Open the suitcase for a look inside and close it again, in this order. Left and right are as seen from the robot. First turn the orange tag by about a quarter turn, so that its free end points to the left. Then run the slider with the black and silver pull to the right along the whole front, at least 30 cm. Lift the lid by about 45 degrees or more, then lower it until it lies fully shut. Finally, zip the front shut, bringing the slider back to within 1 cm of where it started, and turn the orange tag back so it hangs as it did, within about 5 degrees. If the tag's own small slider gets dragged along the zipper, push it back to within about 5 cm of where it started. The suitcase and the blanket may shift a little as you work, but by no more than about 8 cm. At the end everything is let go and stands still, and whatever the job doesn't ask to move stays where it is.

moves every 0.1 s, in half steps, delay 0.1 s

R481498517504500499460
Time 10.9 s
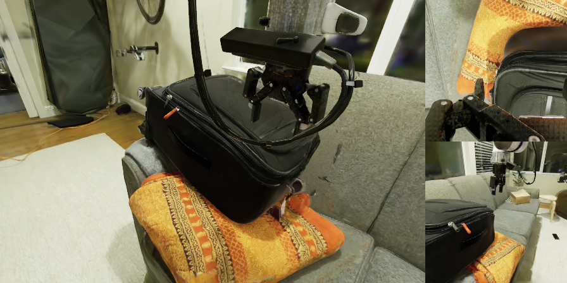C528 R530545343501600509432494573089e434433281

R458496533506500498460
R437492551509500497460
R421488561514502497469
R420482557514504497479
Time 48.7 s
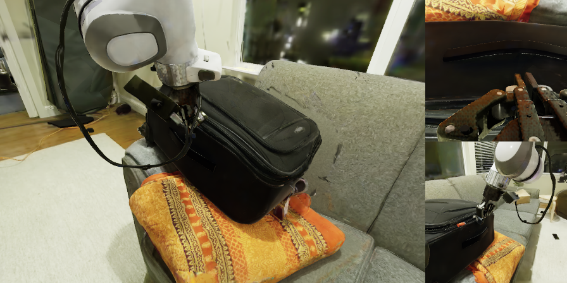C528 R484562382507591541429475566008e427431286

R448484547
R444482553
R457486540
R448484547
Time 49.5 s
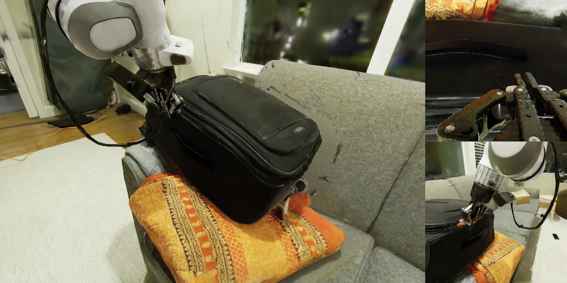C528 R470557395508591541430476567008e418430292

R453486543
R455486543
R465488533
R471492527
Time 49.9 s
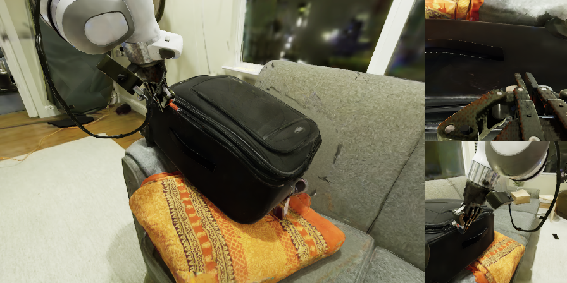C528 R464555401508590542430476567008e415429294

R482494517
R484496516
R484496514499496503537
R484496514499496503537
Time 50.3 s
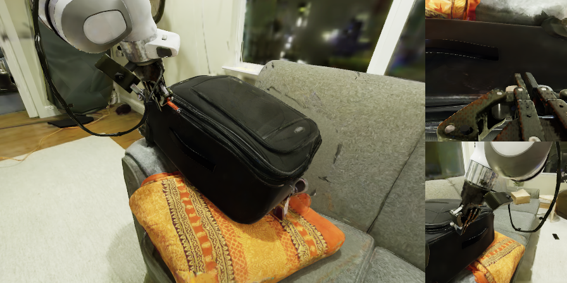C528 R464555401509590542430476567010e414429295

R484496514499496503535
R489498510499496503525
R498500505498498501516
R503502501498498501506
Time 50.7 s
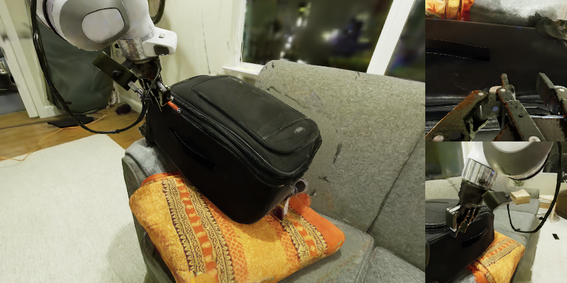C528 R461554403508590542429476566045e413429295

R504504499
R506504498
R506504498
R506504498
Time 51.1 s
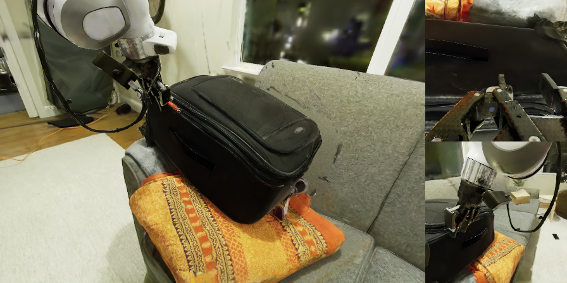C528 R461554403507591541429476566044e413429295

R506504498
R504504501
hold
R503504478502502495500
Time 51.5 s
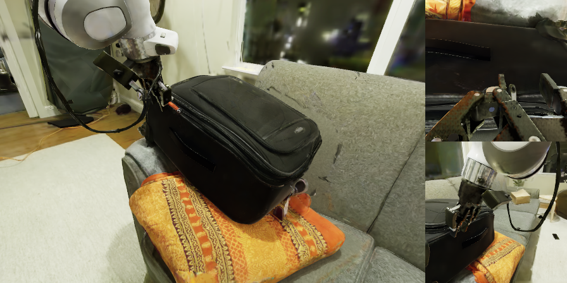C528 R462554403508591541429476566044e414429295

R505506452506504492500
R510488435509506484500
R510466423512508479500
R521440432514510474500
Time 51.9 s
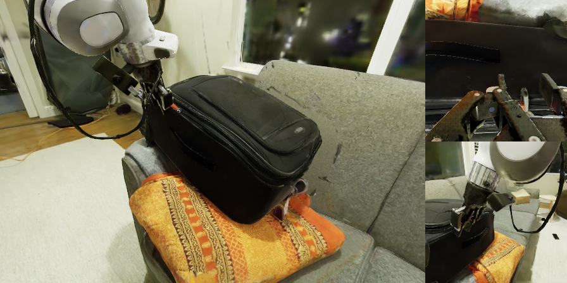C528 R464555398513589543430477568044e413428294

R535422442516510471500
R548424467516512471500
R549436488512512475500
R538454500510510480500
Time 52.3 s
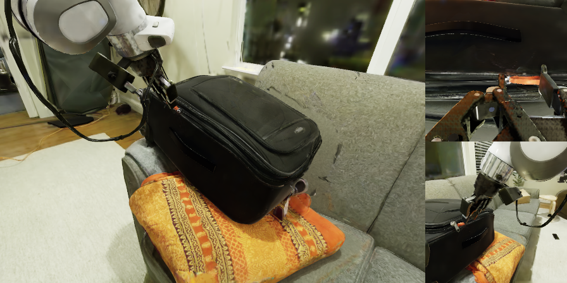C528 R473546393527584547431482570044e409425291

R528476514510508486500
R524490521508506491500
R525498525508504493500
R528504526506504494500
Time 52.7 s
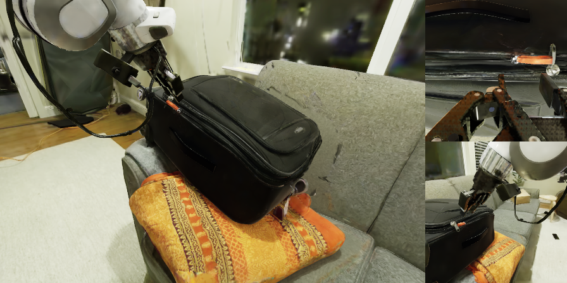C528 R476543394531582548431484571044e407425292

R522504522506504494500
R520506521504504494500
R519508519505504496500
R517508519505504496500
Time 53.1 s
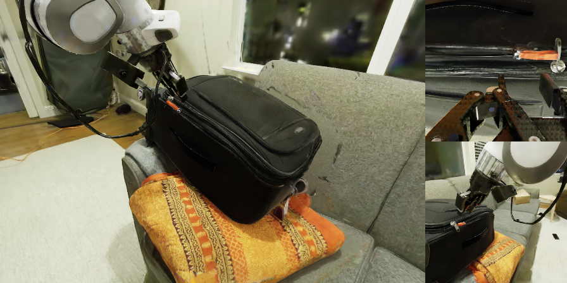C528 R478544396532582548431485571044e408427294

R515510518505504496500
R515510518505504496500
R513506514505502496500
R510502511505502496500
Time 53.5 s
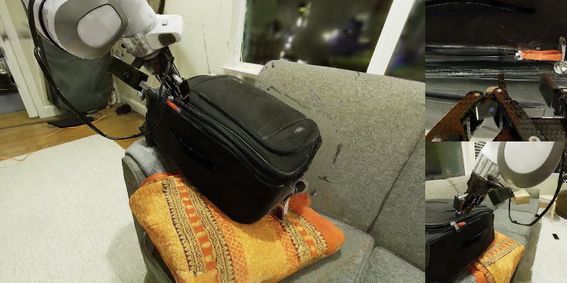C528 R479546398532582548432485571044e409428296

R510498509505502496500
R507496508505502496500
R506494506505502496500
R506496506505502496500
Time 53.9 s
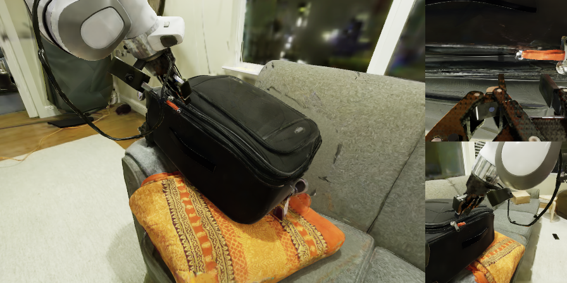C528 R480546399532581548432485571044e410429297

R504496505505502496500
hold
hold
hold
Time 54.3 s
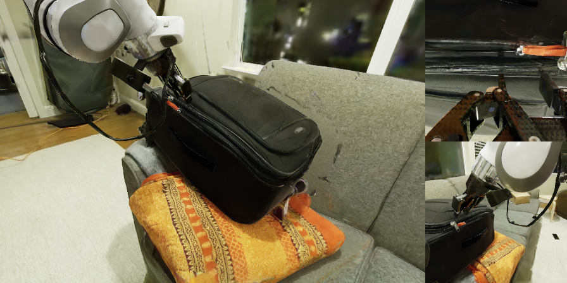C528 R481546399534580550432485571044e410429297

hold
hold
hold
R497506497501502502500
R494512494499504503500
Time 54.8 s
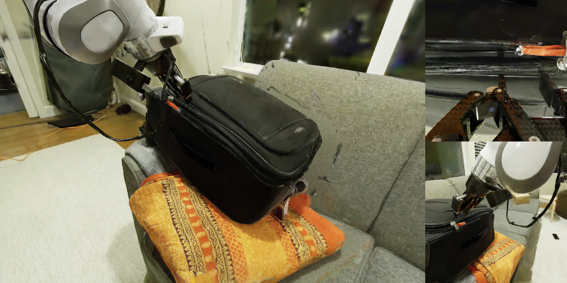C528 R480546400534580550432484572044e410430298

R489520491
R484524491
R479526488
R475528488
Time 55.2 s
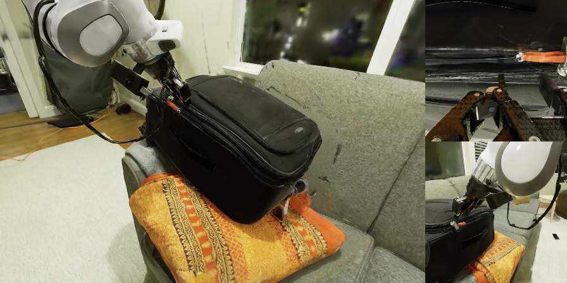C528 R479549399534580549433484573044e410430299

R474528486
R473528484
R475528483
R478530480
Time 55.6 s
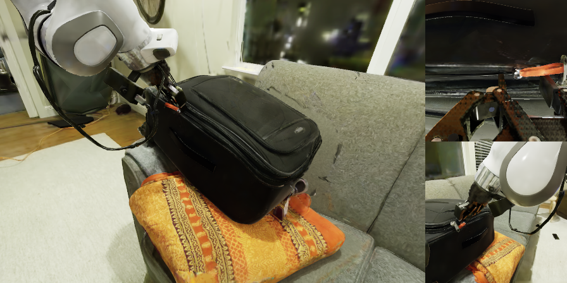C528 R476553398534580549433484573044e410431300

R482528479
R485530475
R491524480
R495524480
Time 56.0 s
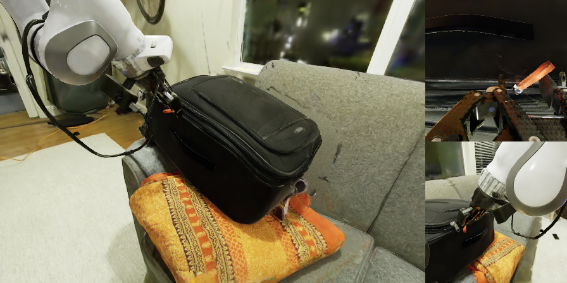C528 R474556396534580549433484573044e410432301

R497522480
R499516484
R498514482
R498514482
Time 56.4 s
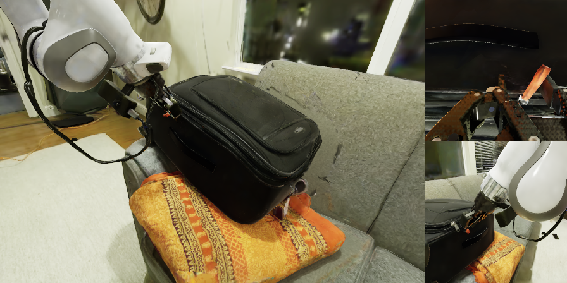C528 R474559395535580549434484573044e411433301

R498512482
R496512482
R497508484
R495506487
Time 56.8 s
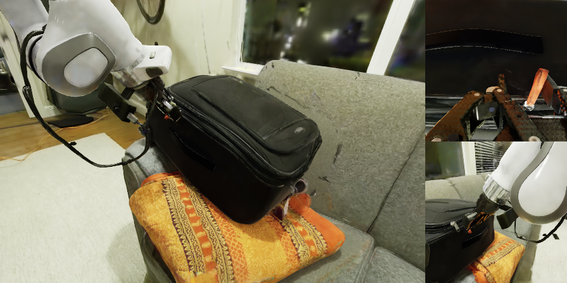C528 R474560393535580549435483574044e412434302

R497504491
R495502491
R496502493
R496502493
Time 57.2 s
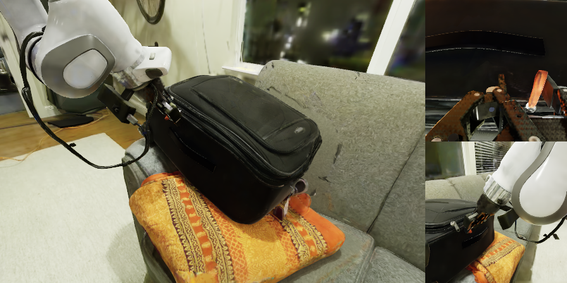C528 R474560393535580549434484573044e413434301

R497502492
R498500494
R499498496
hold
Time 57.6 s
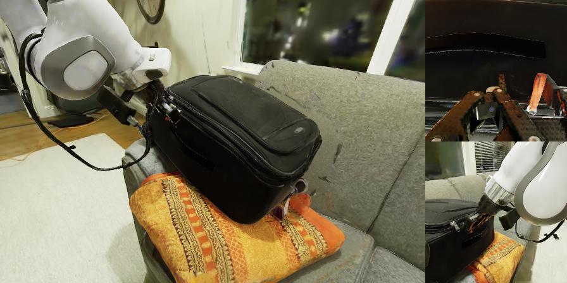C528 R474561392534580549433484573044e413434301

R497496499
R497496499
hold
hold
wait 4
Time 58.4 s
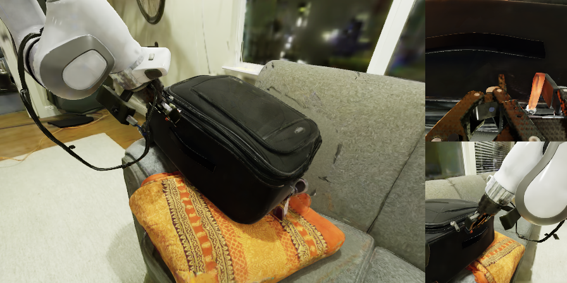C528 R474561392534580549433484573044e413433301

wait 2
R492494509
R482488517
R476470504
R471456489
R476432468498502505540
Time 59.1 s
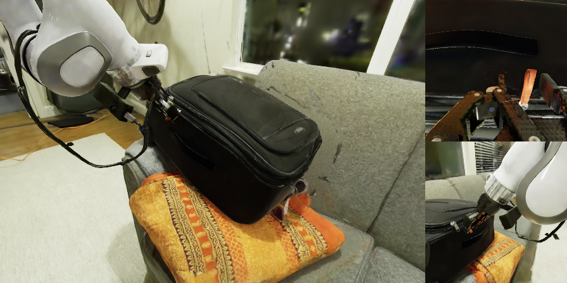C528 R472557393534579550432484572044e411431299

R480412454494500508540
R493388449490496514540
R505370452489494517532
R504400463489492512523
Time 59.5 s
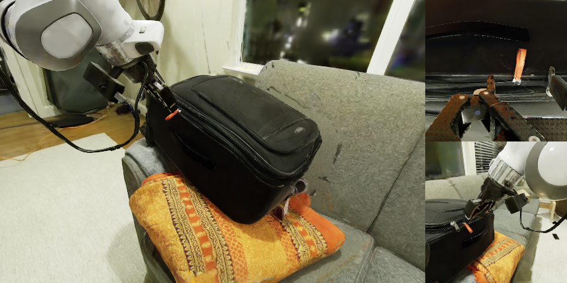C528 R471544389530582549434481572075e407423289

R503438472492494507514
R495482480493494504500
R494510489494494502500
R494516496494494500500
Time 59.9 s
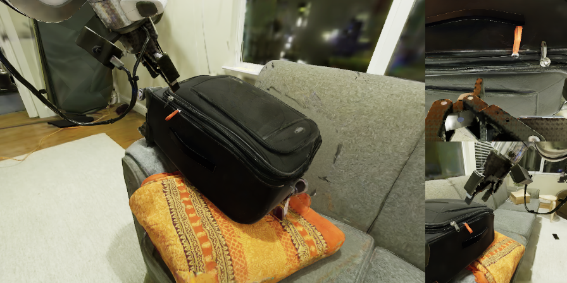C528 R471534385527583548433480572089e403418280

R498512501496496499500
R501508504
R502504506
R503502508
